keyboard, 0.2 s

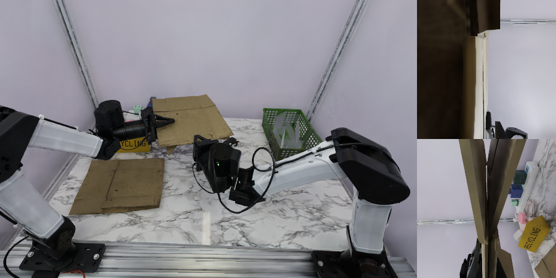R -14 406 483, -36 1 93, -2 100 -1, 6. L -106 398 550, 92 1 39, 0 -100 3, 13. Camera 640, 3 64 77, 100 -5 0

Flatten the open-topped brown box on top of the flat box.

R> x6 L> a1 w1 q1 z5
